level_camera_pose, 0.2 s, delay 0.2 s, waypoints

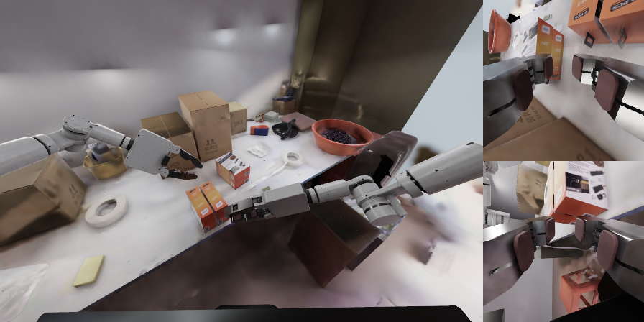R -55 540 356, -92 38 2, 38 91 20, 45. L -223 517 584, 74 65 19, -48 70 -53, 45. Base. Camera 639, -1 62 79, 100 2 0
R486635339408538502538591520045 L444629396574565519452570447045 B500500500

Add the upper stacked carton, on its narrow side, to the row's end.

R490634344412546505546585527045 L445628401574564521454571448044
